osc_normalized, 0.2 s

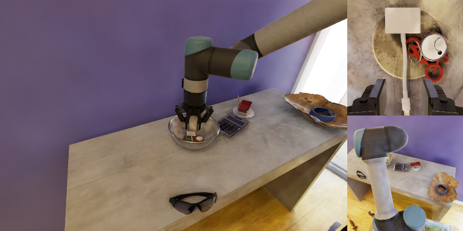R 539 465 91, 0 0 -100, -55 -84 0, 28. Camera 138 768 477, 73 -40 -56, -49 -87 -1

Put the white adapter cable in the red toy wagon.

[-0.003, 0.000, -0.030, 0.000, 0.001, 0.009, 0.53]
